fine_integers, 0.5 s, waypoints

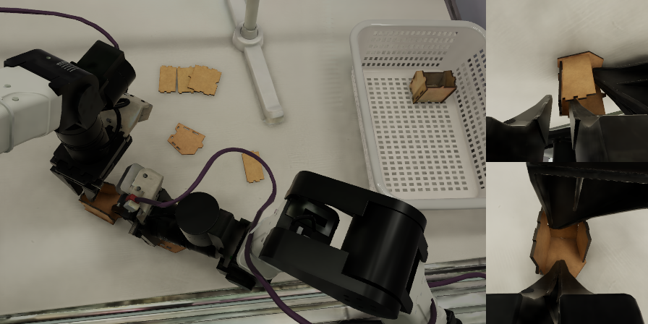R 212 145 20, 36 91 -21, 93 -37 0, 0. L 236 186 53, -3 3 -100, -46 -89 -1, 18. Camera 21 5 719, 37 -9 -93, -2 -100 9
21241,14474,1990,-16647,-11275,-13447,0,23643,18576,5317,-30326,7401,567,1827

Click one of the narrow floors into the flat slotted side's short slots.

21074,13997,1033,-17009,-11392,-13238,0,23552,18127,8503,-31085,3581,362,1838
